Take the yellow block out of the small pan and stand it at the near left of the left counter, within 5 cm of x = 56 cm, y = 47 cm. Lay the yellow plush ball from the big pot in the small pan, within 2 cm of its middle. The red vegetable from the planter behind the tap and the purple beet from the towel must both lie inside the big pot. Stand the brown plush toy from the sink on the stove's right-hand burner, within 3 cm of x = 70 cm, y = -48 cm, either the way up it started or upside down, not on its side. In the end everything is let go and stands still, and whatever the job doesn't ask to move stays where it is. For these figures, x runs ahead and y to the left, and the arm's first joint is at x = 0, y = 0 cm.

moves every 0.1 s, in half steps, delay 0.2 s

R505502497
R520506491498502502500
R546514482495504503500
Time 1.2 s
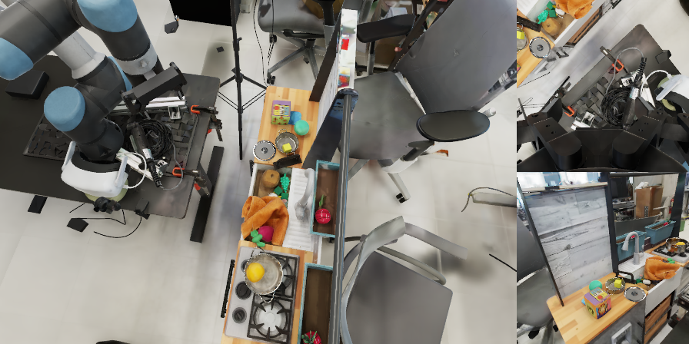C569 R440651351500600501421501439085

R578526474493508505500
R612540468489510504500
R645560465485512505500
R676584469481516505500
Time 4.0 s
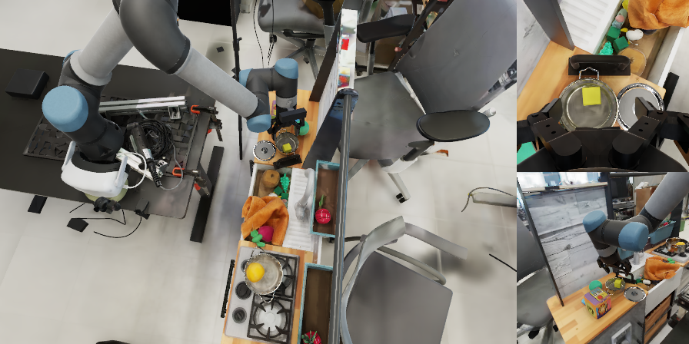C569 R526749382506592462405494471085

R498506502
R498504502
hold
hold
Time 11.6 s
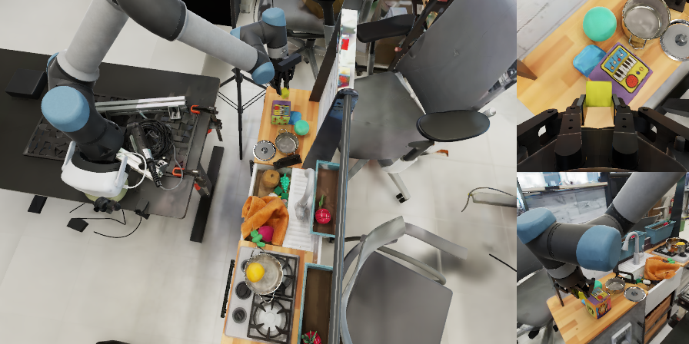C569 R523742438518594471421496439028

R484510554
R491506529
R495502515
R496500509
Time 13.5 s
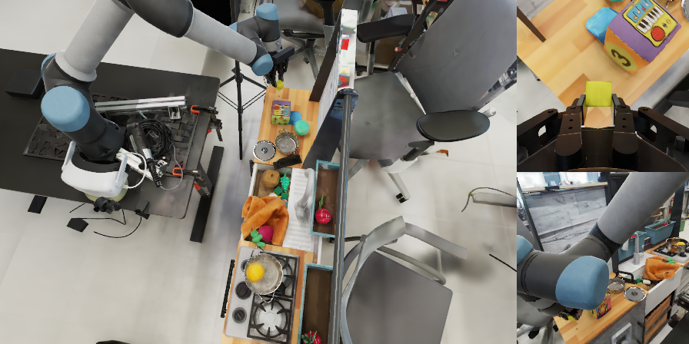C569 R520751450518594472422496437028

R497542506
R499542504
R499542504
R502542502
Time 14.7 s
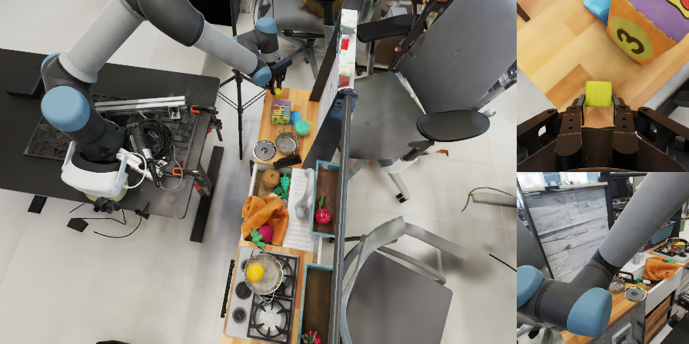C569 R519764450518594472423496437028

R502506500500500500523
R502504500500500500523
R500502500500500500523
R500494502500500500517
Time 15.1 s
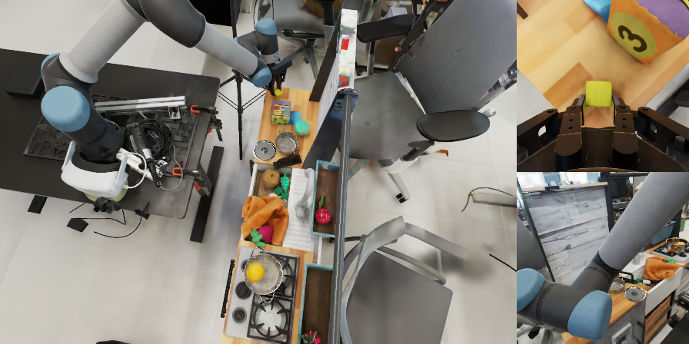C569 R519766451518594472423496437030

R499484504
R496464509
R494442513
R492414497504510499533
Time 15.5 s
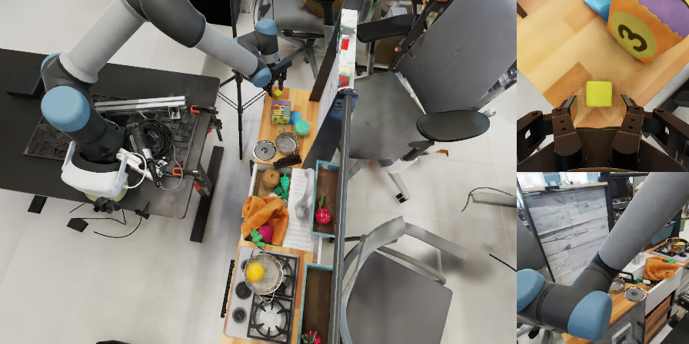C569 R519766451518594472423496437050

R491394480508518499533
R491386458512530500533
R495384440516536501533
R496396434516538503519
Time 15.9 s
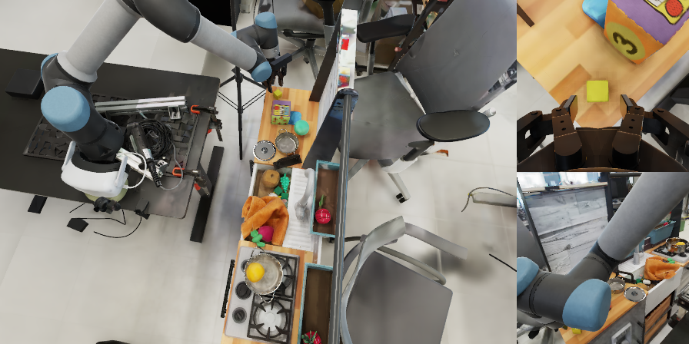C569 R518756450517595472420497440064

R496406434516536503505
R498424445514532503500
R498436453510526502500
R498452465508520499500
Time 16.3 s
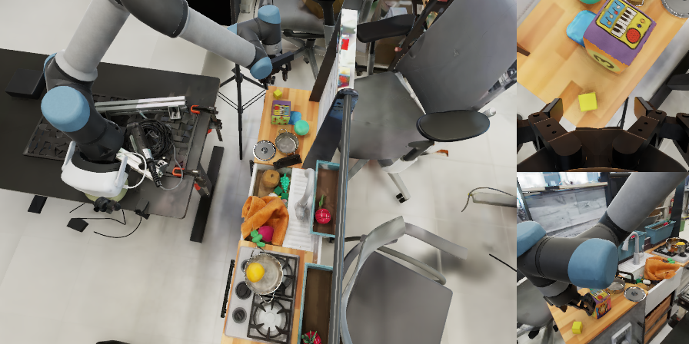C569 R517745443512596476412499452083

R499462473506514499500
R499472482504510499500
R501480486504506501500
R502484490
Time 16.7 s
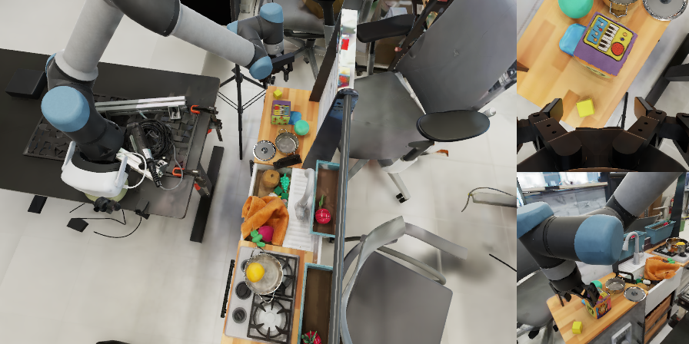C569 R517740440510597478409500459083

R501488492
R501490494
R501490494
R501492496
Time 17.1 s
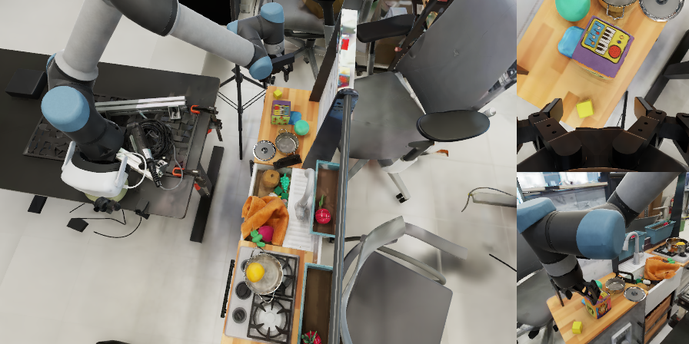C569 R517739439509597479408500460083

R501492496
R500494498
R500498498
hold
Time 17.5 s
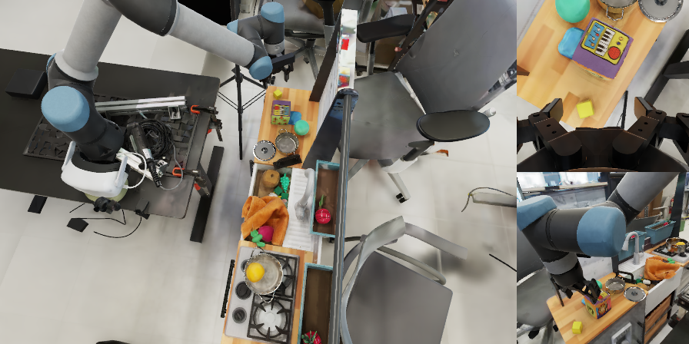C569 R517738438509597479408500461083

hold
R503506486500506500500
R510516445506518501500
R519530386513538504500
R525544320523562506500
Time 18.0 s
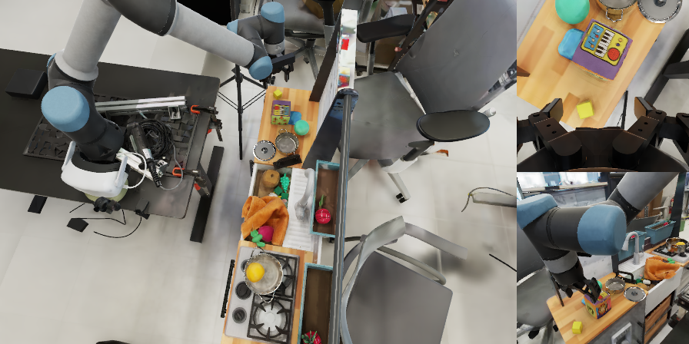C569 R517738437509597480407500462083

R524556258533582508500
R517546296528570505500
R506548265533582506500
R493548247538592505500
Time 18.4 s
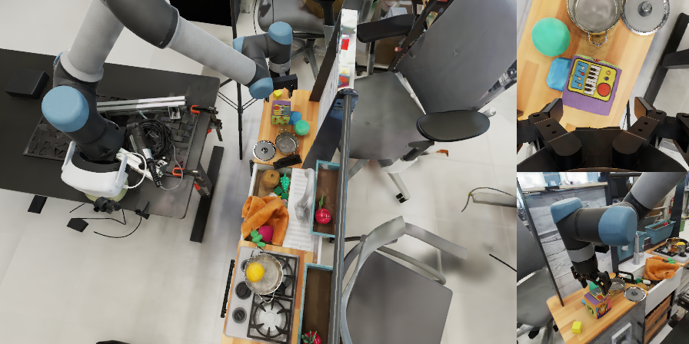C569 R520743415502599488401500487083

R491538295530576503500
R478538276534584504500
R466536276534588502500
R458532275536590503500
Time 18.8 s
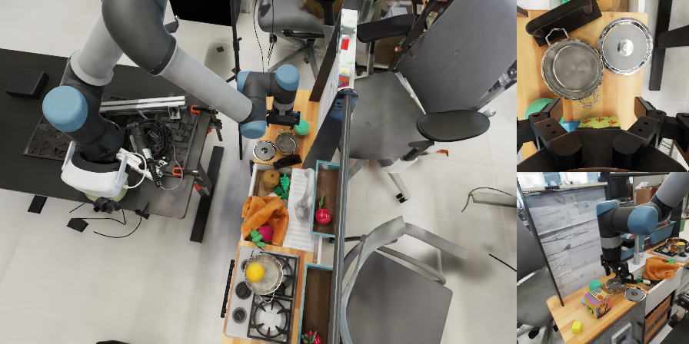C569 R520749388498600502402498521083

R454526294533584500500
R460518340526566501500
R472512395518544499500
R483506440510526500500
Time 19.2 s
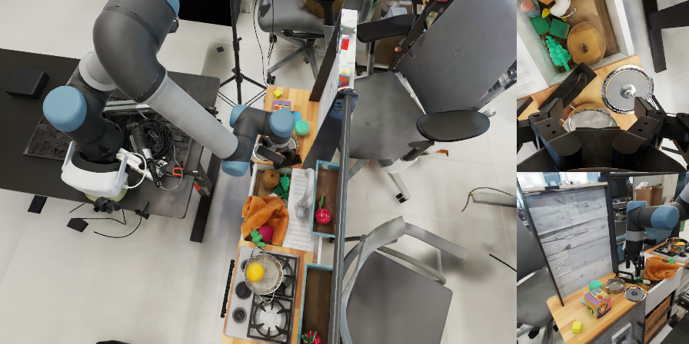C569 R515752362500599516416491553083

R492504468506514499500
R497502485502506500500
R499502494
hold
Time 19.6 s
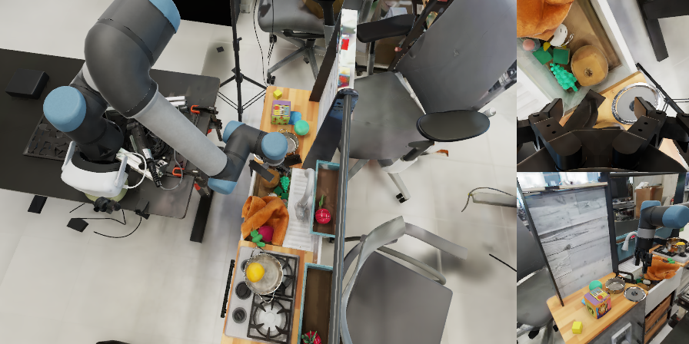C569 R513753355502598521422489562083

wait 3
R502512498
R503522496
R503534494
R501540494
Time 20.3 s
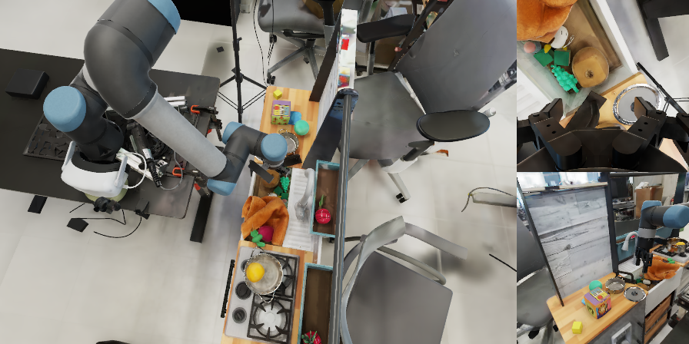C569 R513753354502598521422489562083

R501546492
R501546492
R502548490500498500500
R502548490
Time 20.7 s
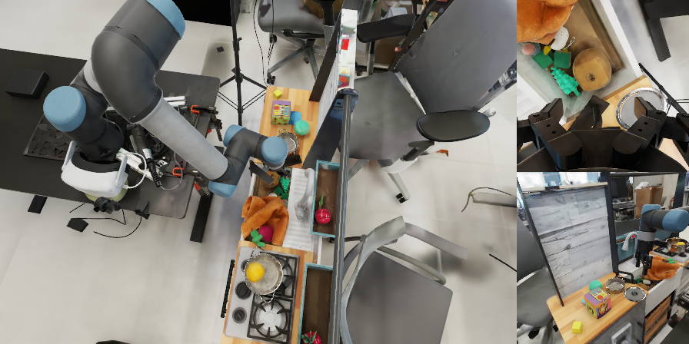C569 R513758353502598521422489562083

R502548490
R501550492
R501550492500498500500
R501550492
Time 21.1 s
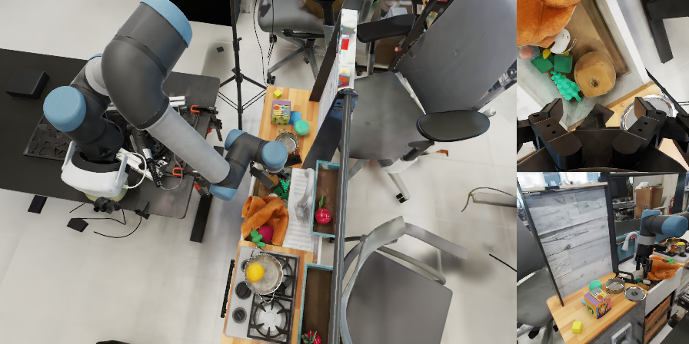C569 R513763352502598521422489562083

R501550492
R501550494502498500500
R501550496
R500550498
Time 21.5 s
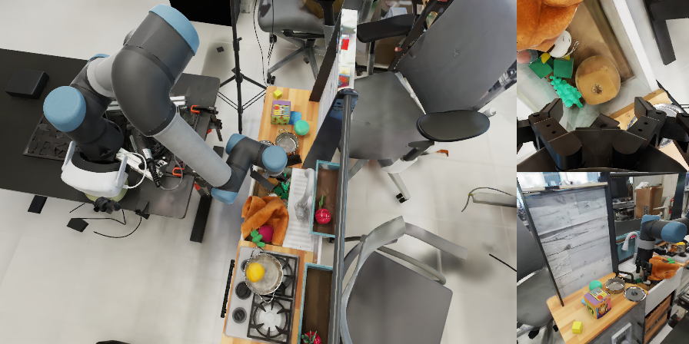C569 R514769351502598521422489561083

R500548502
R499548504
R497548506
R497550506
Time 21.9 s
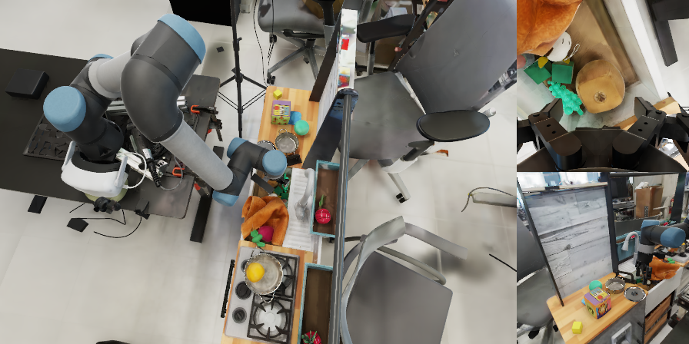C569 R514773351502598521421488561083

R497550508
R497550508
R498546510
R498544510
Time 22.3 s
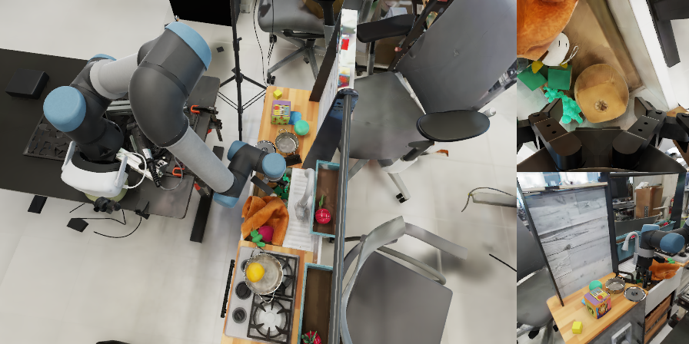C569 R513780351502598521421488561083

R498538510
R498532510
R499524508
R499518508
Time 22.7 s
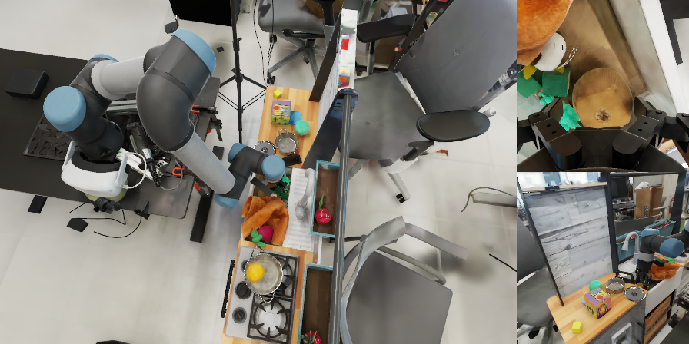C569 R513784352502598521422488561083

R499512508
R499510506
R499508506
R499506506
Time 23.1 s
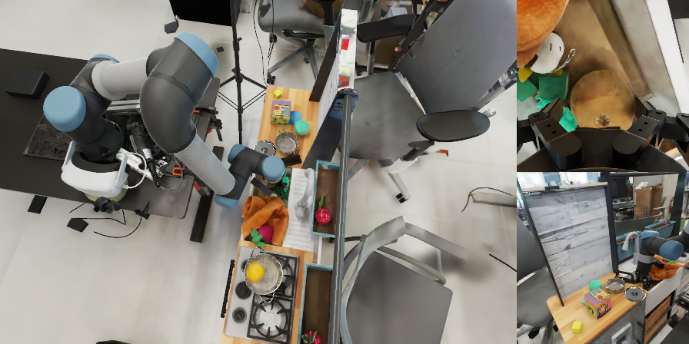C569 R513786352502598521422488561083

R499506506500498500460
R499504506500498500460
R499502504500498500460
hold
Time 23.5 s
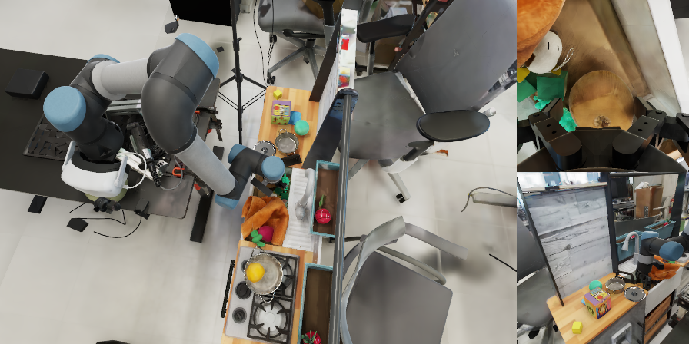C569 R513786352502598521421488561083

R500500500500500500460
R498500500500500502460
R495492495500500502460
R493484493500500502460
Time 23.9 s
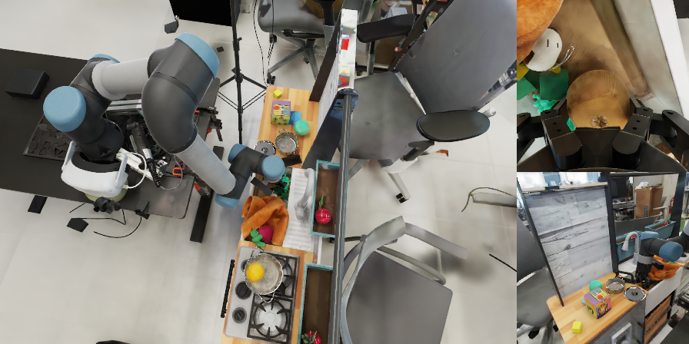C569 R513786353502598521421489560064

R487462481
R483440472
R475406457
R468378443
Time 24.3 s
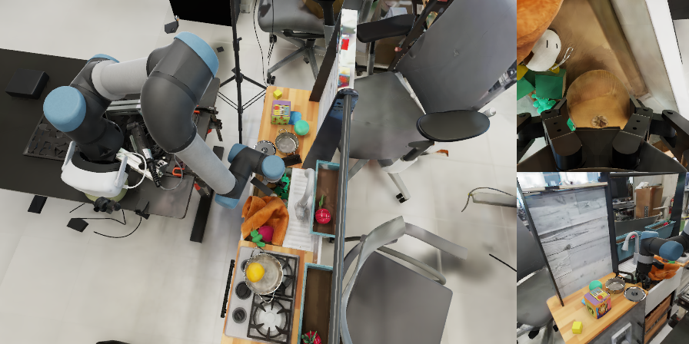C569 R512785352501598521421488560064

R469360427500510500490
R473352416498520500490
R479352403498534500490
R487354392498544500490
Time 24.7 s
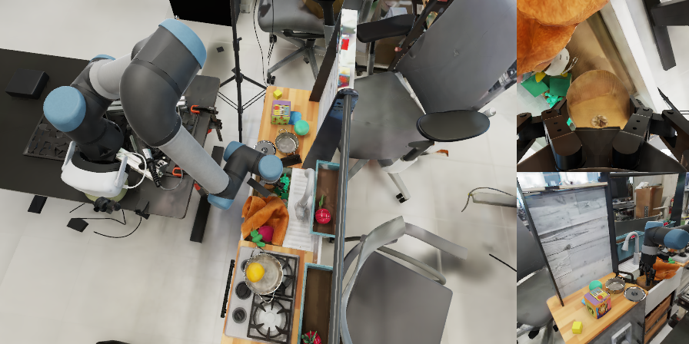C569 R510773347501598522421488560064

R491388413500538500490
R494388409500544500490
R497388406500548500490
R496382400500552500490
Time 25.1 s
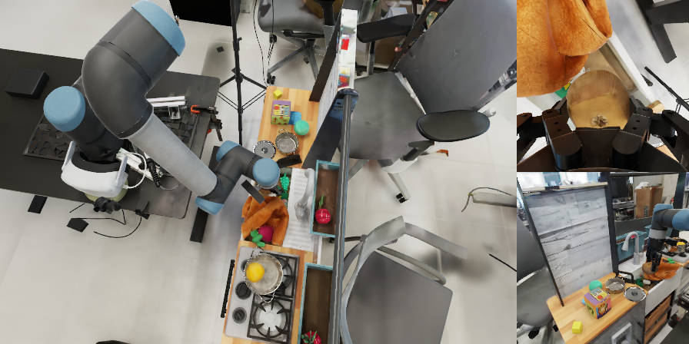C569 R508757336505598521431488571064

R497376396500554500490
R498384402500550498490
R498394408498546498490
R500412425498538498490
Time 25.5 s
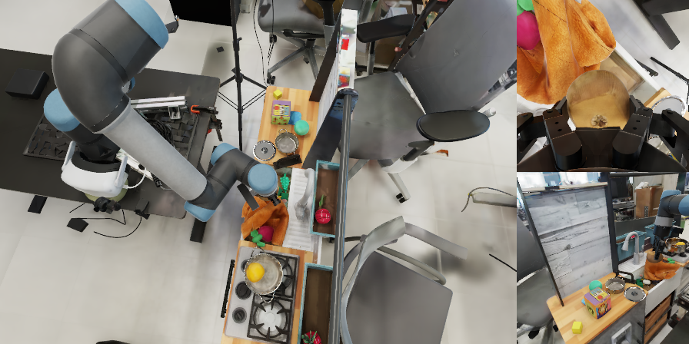C569 R508744325508598520447488584063

R499428437498530500490
R498444453500522500490
R499456463500516500490
R499468473500512500490
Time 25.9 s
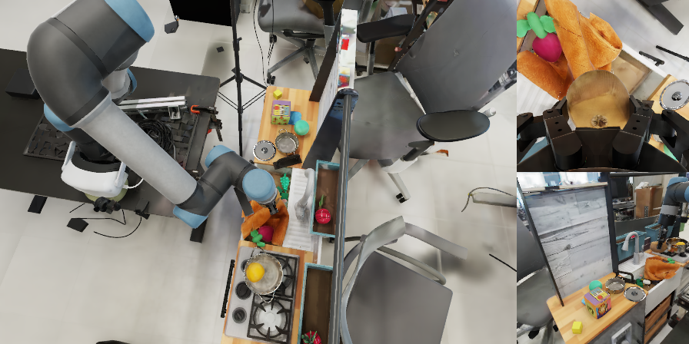C569 R508733316512598518462488592063

R498474479500508500490
R499480484498506500490
R498484487
R498488489
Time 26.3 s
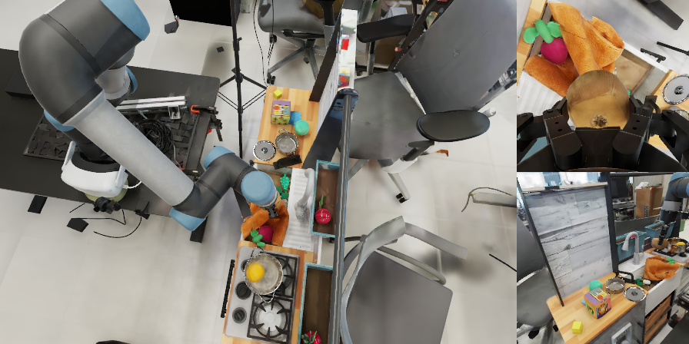C569 R508731314512598517465488593063

R498490491
R499490492
R499490492
R499492492
R499494494
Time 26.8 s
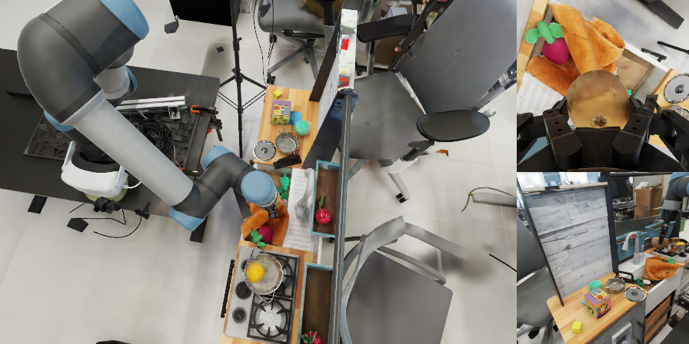C569 R508730313513598517466488593063

R499496496
hold
hold
hold
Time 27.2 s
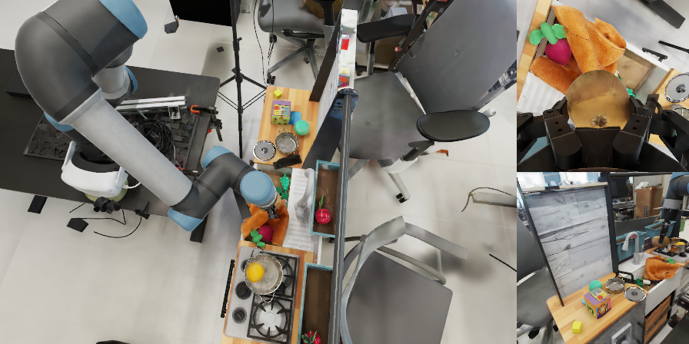C569 R508729312513598516467489594063

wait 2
R504502489
R515504452502502500490
R529506398500504500490
R541512331502508500490
R547516267500510500490
R536516301500508500490
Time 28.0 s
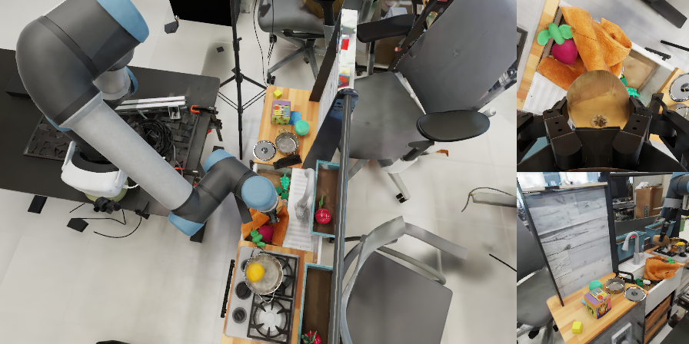C569 R510729305513598516468489594063

R527520263500510500490
R512524234502510500490
R503522281502508500490
R488526252502510500490
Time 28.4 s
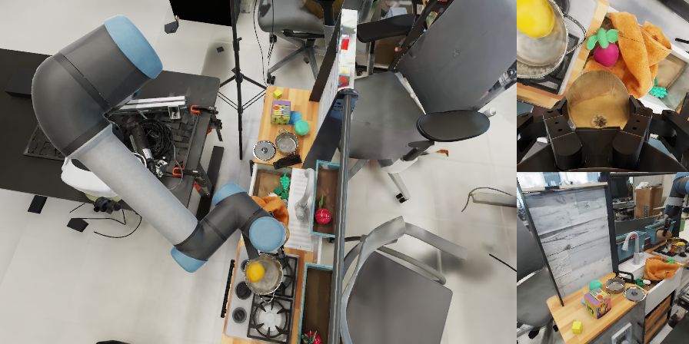C569 R515730277514598515472489595063

R469530238502512500490
R471526293502510500490
R454530284500510500490
R444530295500510500490
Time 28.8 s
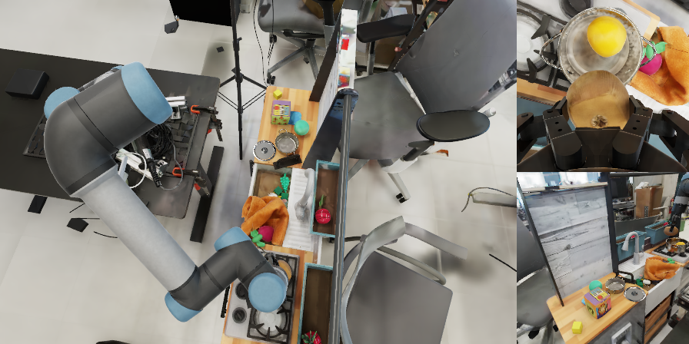C569 R514732247515598515476489596063

R441530310500508500490
R447526346502506500490
R460522397
R474516440
